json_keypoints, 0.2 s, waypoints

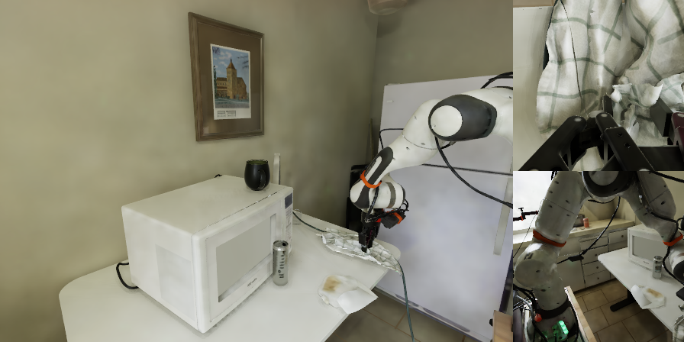R 519 -308 49, 3 0 -100, 11 99 0, 43. Camera 188 700 608, 68 -70 -23, -72 -70 -1
{"arm": {"points": [515.3, -307.3, 169.1, 516.1, -339.4, 49.2, 522.8, -276.3, 49.1]}}

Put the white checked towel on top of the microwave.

{"arm": {"points": [512.3, -305.3, 139.6, 512.2, -317.1, 19.6, 514.5, -293.8, 19.6]}}
